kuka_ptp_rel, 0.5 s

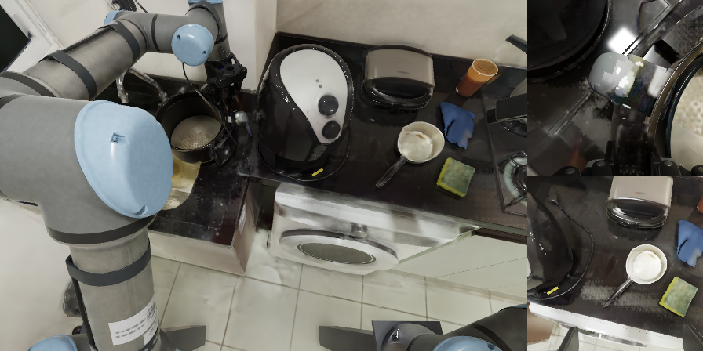R joints -72 -53 -113 -77 82 15, 372 -403 426, 47 1 -88, 2 -100 0, 87. L joints -97 -128 -71 -78 86 -219, 677 112 108, -13 -5 -99, -53 85 3, 30. Camera 89 -4 773, 45 0 -89, 0 -100 0

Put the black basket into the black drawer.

L: PTP_REL {A1 -0.02, A2 -0.28, A3 -0.50, A4 0.77, A5 0.00, A6 -0.02}
L: GRIP(0.2)
